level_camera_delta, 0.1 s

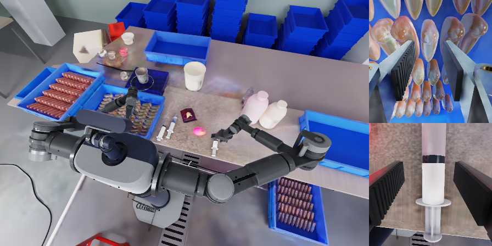R 243 1055 501, -8 96 27, 96 14 -23, 51. L -416 1027 663, -34 94 1, -22 -7 -97, 29. Camera 1122, 1 85 52, 100 -1 0

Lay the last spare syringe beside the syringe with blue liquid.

R499511499500500500501 L500500500500500500499
